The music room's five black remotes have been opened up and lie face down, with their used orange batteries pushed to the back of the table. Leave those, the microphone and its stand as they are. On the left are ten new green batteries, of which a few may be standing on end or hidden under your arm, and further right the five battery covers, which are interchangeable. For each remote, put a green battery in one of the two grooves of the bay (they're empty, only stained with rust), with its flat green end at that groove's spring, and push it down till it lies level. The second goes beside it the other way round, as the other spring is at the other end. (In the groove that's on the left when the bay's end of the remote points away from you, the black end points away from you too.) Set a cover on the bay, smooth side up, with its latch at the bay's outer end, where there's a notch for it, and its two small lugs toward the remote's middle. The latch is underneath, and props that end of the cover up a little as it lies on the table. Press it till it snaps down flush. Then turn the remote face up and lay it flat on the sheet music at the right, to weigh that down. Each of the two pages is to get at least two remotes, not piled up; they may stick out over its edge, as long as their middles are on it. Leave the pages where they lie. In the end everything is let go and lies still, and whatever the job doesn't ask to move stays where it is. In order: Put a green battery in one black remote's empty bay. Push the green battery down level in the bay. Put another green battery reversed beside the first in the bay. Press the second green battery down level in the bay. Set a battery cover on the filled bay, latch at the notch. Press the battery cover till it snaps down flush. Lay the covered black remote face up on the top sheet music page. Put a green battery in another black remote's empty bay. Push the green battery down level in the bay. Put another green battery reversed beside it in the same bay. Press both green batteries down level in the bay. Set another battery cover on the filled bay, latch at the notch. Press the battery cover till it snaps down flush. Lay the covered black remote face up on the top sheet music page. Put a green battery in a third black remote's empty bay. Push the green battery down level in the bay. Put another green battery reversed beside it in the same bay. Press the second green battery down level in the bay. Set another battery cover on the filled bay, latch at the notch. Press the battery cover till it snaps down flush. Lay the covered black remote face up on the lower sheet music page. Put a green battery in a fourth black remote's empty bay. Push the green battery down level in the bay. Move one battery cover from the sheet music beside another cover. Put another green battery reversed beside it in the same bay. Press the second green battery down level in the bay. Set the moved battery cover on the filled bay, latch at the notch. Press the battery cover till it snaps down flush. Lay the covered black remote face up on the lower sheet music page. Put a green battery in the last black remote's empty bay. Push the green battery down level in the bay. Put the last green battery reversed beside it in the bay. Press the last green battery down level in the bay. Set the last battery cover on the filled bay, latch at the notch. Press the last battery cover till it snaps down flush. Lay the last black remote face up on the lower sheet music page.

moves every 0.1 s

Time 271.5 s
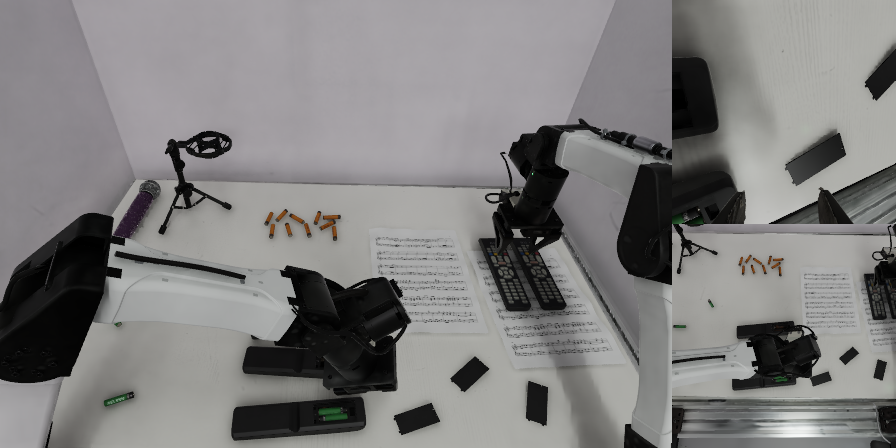C541 R591649399501600504400501496062 L519654330540591513591462485046

L539481515524520506500
L541480515525520505500
L542479515525520504500
L543478514526521502500
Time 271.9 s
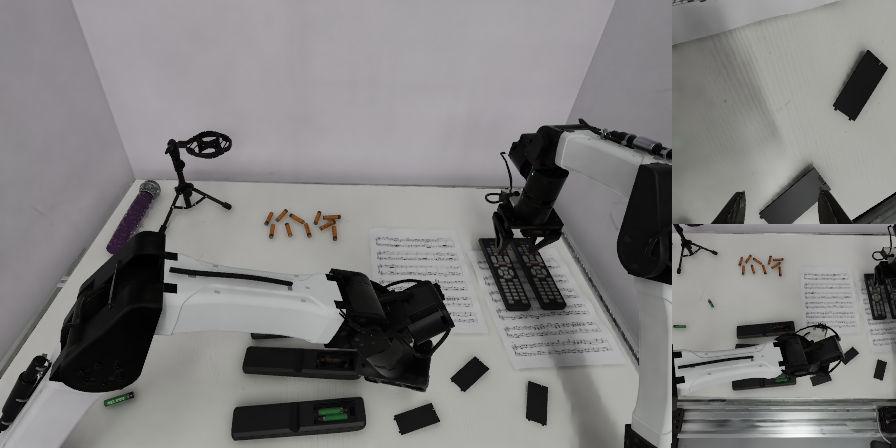C541 R591649399501600504400501496062 L531655335537590523589473463046

L544476514526521501500
L544475513527522499500
L547473514527522497500
L548475513528522495500
